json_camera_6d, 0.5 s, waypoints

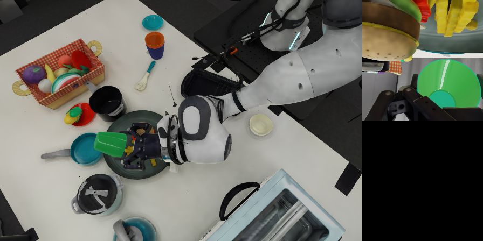R -194 79 725, -91 3 41, -11 94 -33, 78. Camera 769, 0 -45 -89
{"arm": {"position": [-0.194, 0.079, 0.725], "rotation": [0.394, 0.350, 0.850, -0.115, 0.936, -0.332], "gripper": 0.078}}

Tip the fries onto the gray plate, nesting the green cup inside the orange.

{"arm": {"position": [-0.189, 0.055, 0.710], "rotation": [0.436, 0.286, 0.853, -0.101, 0.958, -0.269], "gripper": 0.062}}
